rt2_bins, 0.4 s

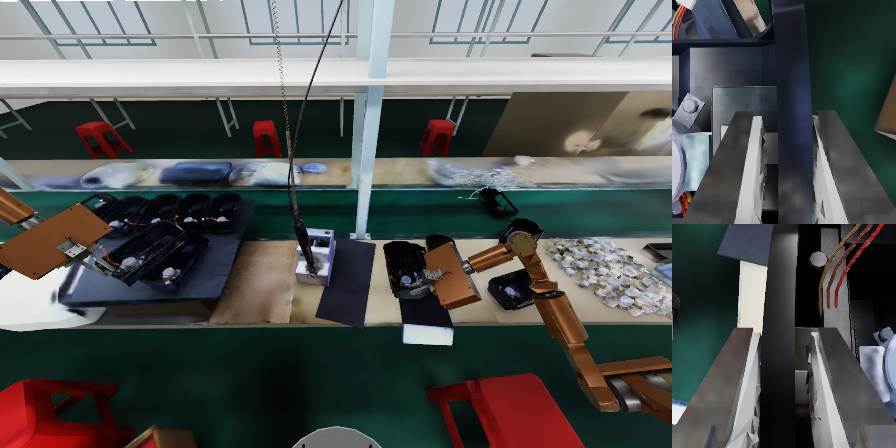R 537 -230 167, 3 67 -74, 100 1 5, 9. L 516 580 293, -12 -41 -90, -92 40 -6, 9. Base. Camera 208 -1 741, 73 1 -69, 0 -100 0

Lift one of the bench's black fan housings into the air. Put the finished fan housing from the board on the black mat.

0 101 99 126 126 128 129 255 112 43 124 129 129 113 255 128 128 128
